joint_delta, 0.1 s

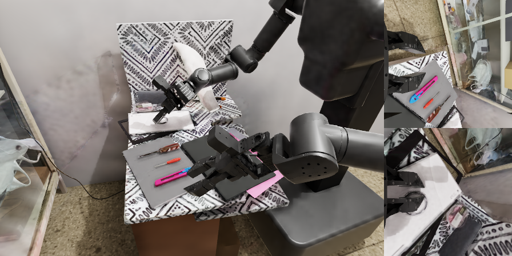R joints -26 -16 19 -71 -67 20 -68, 579 -329 89, 42 -45 -79, -73 -68 0, 21. L joints -36 53 -39 -99 69 46 8, 578 193 202, 61 -37 -70, -43 -90 9, 50. Camera 715 617 708, -26 -77 -58, -95 32 0

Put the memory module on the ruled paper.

R502495494475491515480501 L500500500500500500500501
